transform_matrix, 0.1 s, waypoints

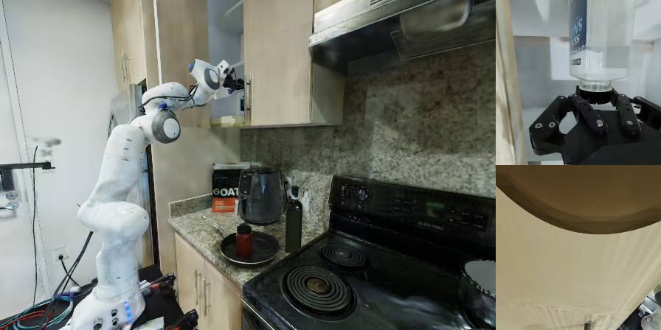R 724 271 813, 98 10 -16, -10 100 -1, 54. Camera -36 -738 541, 61 78 -15, 79 -62 -1
matrix: -0.163 -0.099 0.982 0.724 -0.022 0.995 0.097 0.271 -0.986 -0.005 -0.164 0.813; gripper: 0.054

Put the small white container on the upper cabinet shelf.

matrix: -0.179 -0.102 0.978 0.723 -0.021 0.995 0.100 0.275 -0.984 -0.002 -0.181 0.808; gripper: 0.070
